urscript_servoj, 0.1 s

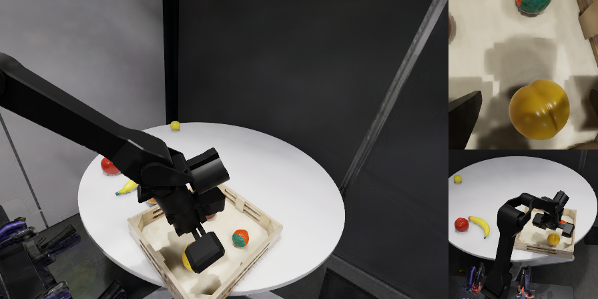R joints -32 111 71 -28 -2 -8, 369 -224 78, 34 -17 -92, -41 -91 2, 86. Camera 127 -410 475, 75 47 -47, 58 -81 11
servoj([-0.5609, 1.9345, 1.2375, -0.4830, -0.0361, -0.1372])
rq_move(0)

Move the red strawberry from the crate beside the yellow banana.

servoj([-0.4913, 1.9939, 1.3779, -0.5249, 0.0852, 0.1883])
rq_move(1)
